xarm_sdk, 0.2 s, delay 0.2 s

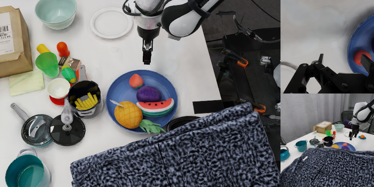R 534 -83 99, 0 1 -100, 15 99 1, 85. Camera 606 569 943, -3 -50 -86, -100 8 -1
arm.set_servo_cartesian([533.7, -83.2, 98.6, 179.2, 0.0, 171.5])
arm.set_gripper_position(819)

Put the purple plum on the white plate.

arm.set_servo_cartesian([535.4, -16.9, 111.0, 180.1, -0.2, 168.5])
arm.set_gripper_position(850)
